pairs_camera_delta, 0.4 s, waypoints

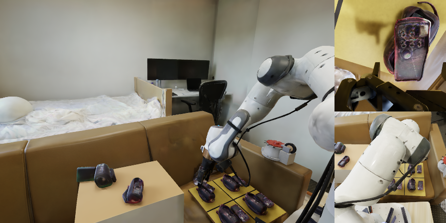R 202 409 920, -19 96 21, -62 5 -78, 85. Camera 776, 0 -96 -28

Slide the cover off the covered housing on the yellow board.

position x=+0 y=+0 z=+0 grip=-40
